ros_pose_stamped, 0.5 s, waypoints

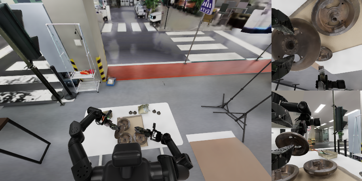R 409 -62 179, 37 93 1, 0 1 -100, 47. L 417 121 152, -29 -70 -65, -29 -58 76, 57. Camera -67 -39 1278, 69 -4 -73, -5 -100 0
right_pose: {position: {x: 0.4090, y: -0.0621, z: 0.1794}, orientation: {x: -0.692, y: 0.135, z: -0.133, w: 0.697}}
right_gripper: {position: 0.0474}
left_pose: {position: {x: 0.4174, y: 0.1207, z: 0.1525}, orientation: {x: 0.886, y: -0.199, z: -0.073, w: 0.412}}
left_gripper: {position: 0.0568}

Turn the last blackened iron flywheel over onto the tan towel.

right_pose: {position: {x: 0.4092, y: -0.0625, z: 0.1789}, orientation: {x: -0.694, y: 0.134, z: -0.132, w: 0.695}}
right_gripper: {position: 0.0463}
left_pose: {position: {x: 0.4173, y: 0.0313, z: 0.1751}, orientation: {x: 0.763, y: -0.048, z: -0.018, w: 0.645}}
left_gripper: {position: 0.0158}
